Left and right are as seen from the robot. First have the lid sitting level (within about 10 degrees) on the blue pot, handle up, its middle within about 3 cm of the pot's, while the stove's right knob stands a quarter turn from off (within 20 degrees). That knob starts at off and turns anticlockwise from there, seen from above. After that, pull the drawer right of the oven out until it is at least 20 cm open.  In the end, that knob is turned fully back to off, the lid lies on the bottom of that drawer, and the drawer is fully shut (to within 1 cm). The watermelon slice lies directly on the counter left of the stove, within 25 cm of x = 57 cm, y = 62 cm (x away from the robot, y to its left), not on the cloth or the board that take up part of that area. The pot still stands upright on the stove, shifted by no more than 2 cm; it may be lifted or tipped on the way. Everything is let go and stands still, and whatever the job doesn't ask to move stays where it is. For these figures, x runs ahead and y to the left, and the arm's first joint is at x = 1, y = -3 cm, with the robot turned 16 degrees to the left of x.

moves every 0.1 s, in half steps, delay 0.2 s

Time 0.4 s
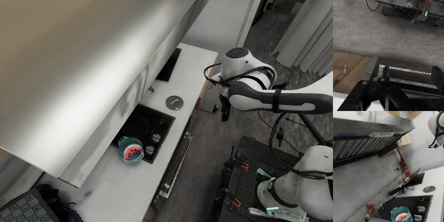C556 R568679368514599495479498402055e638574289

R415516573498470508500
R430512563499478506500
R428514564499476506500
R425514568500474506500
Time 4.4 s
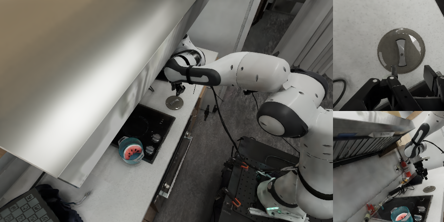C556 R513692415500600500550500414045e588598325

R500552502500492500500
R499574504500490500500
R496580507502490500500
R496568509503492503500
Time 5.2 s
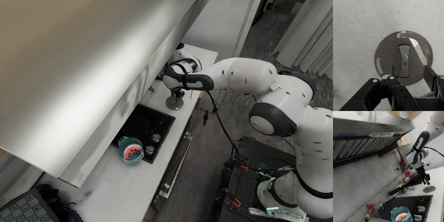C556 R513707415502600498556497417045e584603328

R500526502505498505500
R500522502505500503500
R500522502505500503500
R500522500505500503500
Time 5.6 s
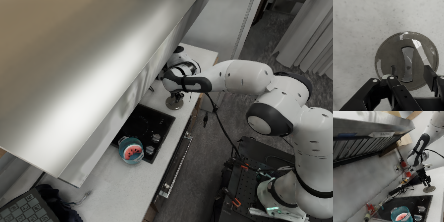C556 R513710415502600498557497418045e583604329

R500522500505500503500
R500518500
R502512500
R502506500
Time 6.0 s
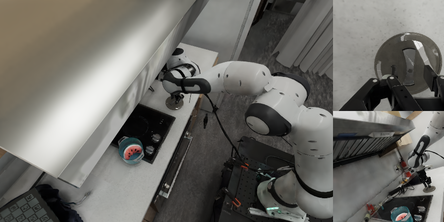C556 R513713415502600498557497418045e583605329

R502504500505500505500
R500502500505500505500
R500502500503500503460
R503502497503500503460
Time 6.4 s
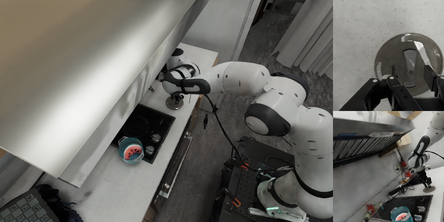C556 R513714416502600498557498418045e583605330

R503498495501500502460
R503496495501500502470
R504496493500500500480
R503498495500500500489
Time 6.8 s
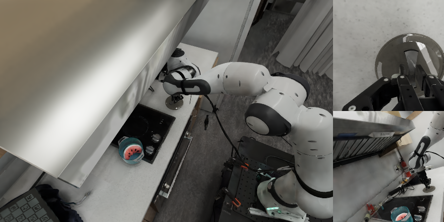C556 R513714416500600500557500418012e583605329

R503498497500500500489
R500498498500500500489
hold
hold
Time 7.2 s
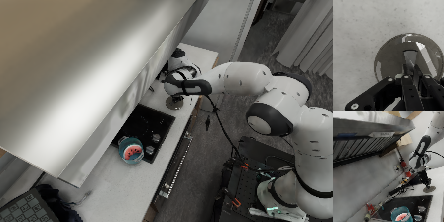C556 R513714415500600500557500418012e584604329

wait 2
R495480497500502500490
R490464489500504500490
R475454467500514498490
R463450443499522498490
R465460435497524495490
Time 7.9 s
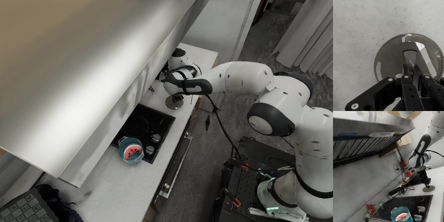C556 R512711415498600501556502417012e584603327

R465462427497528495490
R467464426498530493490
R467464426498534493490
R479470443498526493490
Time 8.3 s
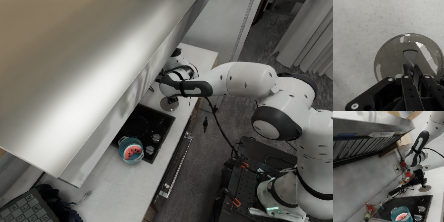C556 R503705405497600500547502412012e584600323

R481468444500528494490
R480468441500530492490
R475464434500534492490
R483470446500526492490
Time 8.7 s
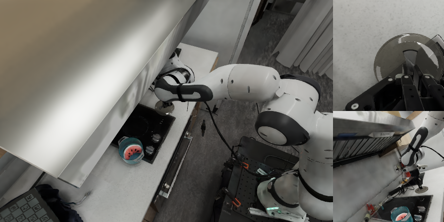C556 R497701396497600500536501407012e583597319

R481468446500526492490
R481466446501530490490
R476462440502532490490
R481468454502526490490
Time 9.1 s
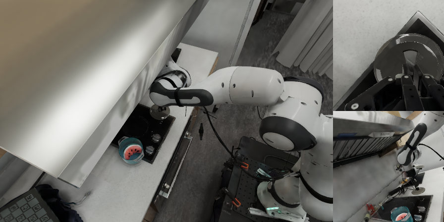C556 R491696386496600499524500403012e583596315

R477466453502526490490
R475466452502530490490
R468462447502534490490
R475468461504528491490
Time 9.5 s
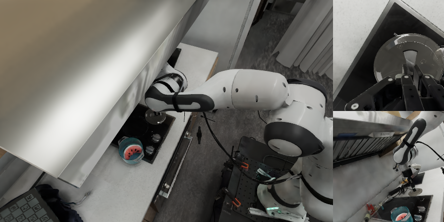C556 R486692377496600498514499401012e583594311

R470472455504528491490
R469476453504530491490
R462476445504532491490
R471480460504526491490
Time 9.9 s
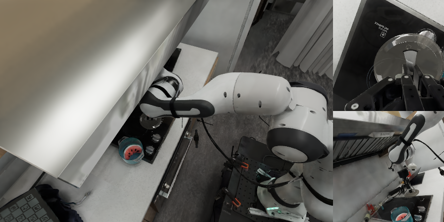C556 R480688368496600498502498400012e582594308

R466484456504526491490
R462490455505530489490
R456494447505532489490
R461498459505526489490
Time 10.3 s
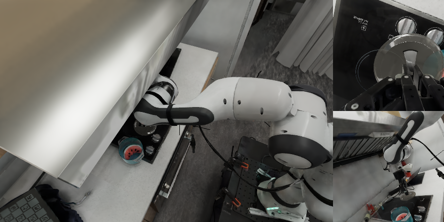C556 R474686358496600498490497401012e581594305

R455502458504528491490
R455506460504528491490
R454506462504528491490
R456506462504526491490
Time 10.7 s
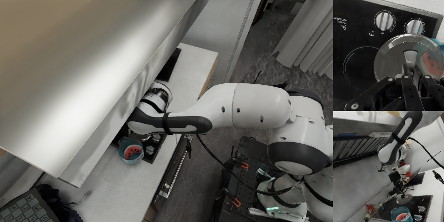C556 R467684347496600498476497403012e578595302

R467506477504520491490
R471506482504518491490
R476504488504516491490
R476504490504516491490
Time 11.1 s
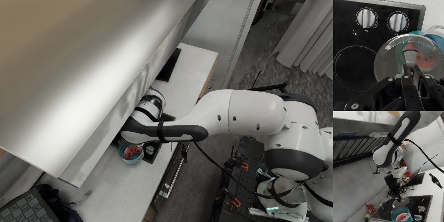C556 R463684340497600498468497405012e576597300

R478504490504514493490
R479506493504514493490
R481506493504512493490
R483506494504512493490
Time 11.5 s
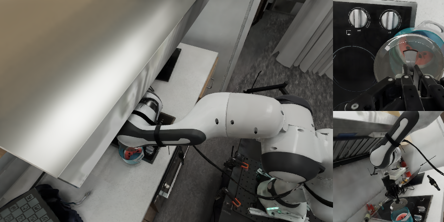C556 R460684337497600498464497407012e574598299

R484506492504512493490
R485506494504510491490
R490508499504508491490
R491508504504506493490
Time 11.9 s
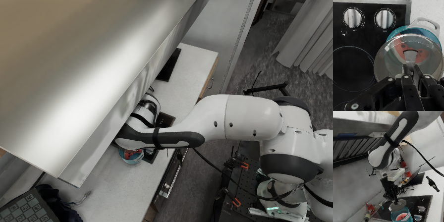C556 R459684336497600498461497408012e574599299

R494508509504506493490
R494506509504506493490
R494506509504506493490
R491504510503506495490
